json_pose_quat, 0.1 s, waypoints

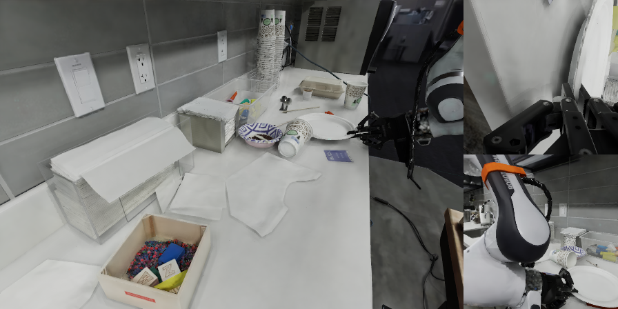R 427 -339 26, 85 -16 -50, 49 -9 87, 10. Camera 390 501 398, 45 -71 -54, -84 -54 1
{"arm": {"position": [0.427, -0.339, 0.026], "rotation": [0.386, 0.665, 0.554, 0.318], "gripper": 0.010}}

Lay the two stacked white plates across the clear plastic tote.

{"arm": {"position": [0.435, -0.333, 0.126], "rotation": [0.426, 0.638, 0.534, 0.355], "gripper": 0.000}}
